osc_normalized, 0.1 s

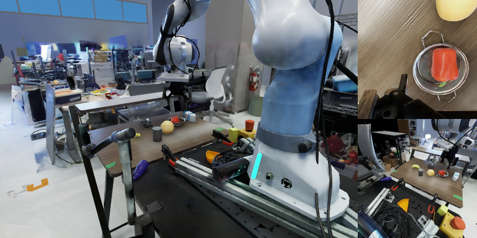R 625 -83 114, -1 1 -100, 70 72 0, 88. Camera -251 462 416, 79 -50 -34, -54 -84 0

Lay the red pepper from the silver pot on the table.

[0.001, 0.005, 0.004, 0.000, 0.000, 0.000, -1.00]
